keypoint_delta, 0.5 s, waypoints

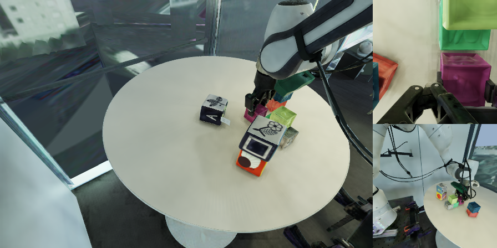R 254 473 533, 0 100 -1, -82 -1 -57, 50. Camera 523, 0 71 70, 100 0 0

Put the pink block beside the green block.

R506506492469499478535499523
